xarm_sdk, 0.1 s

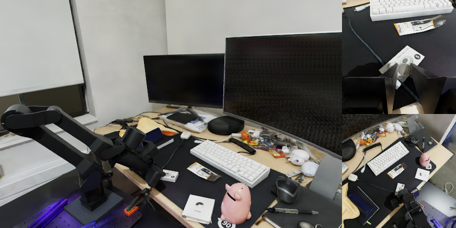R 222 -118 33, 68 -36 -63, -47 -88 -1, 21. Camera -295 -565 508, 75 56 -33, 58 -81 -5
arm.set_servo_cartesian([222.0, -118.1, 32.9, -179.3, -50.8, -28.8])
arm.set_gripper_position(210)

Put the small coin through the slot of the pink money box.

arm.set_servo_cartesian([221.5, -117.7, 37.7, -179.2, -50.7, -28.7])
arm.set_gripper_position(170)
